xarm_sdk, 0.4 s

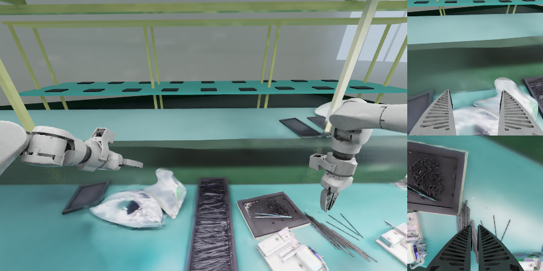R 485 -468 86, -5 -7 -100, 37 -93 5, 13. L 605 339 223, 71 -10 -69, -14 -99 0, 109. Base. Camera 38 24 643, 89 -1 -45, -2 -100 -1
right.set_servo_cartesian([484.8, -468.1, 85.7, 177.2, 4.4, 21.5])
right.set_gripper_position(89)
left.set_servo_cartesian([605.2, 338.9, 223.2, 179.8, -46.0, -7.8])
left.set_gripper_position(769)
base.move(0.0, 0.0, 0.0)

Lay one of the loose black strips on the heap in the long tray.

right.set_servo_cartesian([473.3, -547.4, 68.4, 180.2, 0.0, 4.0])
right.set_gripper_position(100)
left.set_servo_cartesian([605.1, 339.1, 223.4, 179.9, -46.0, -8.0])
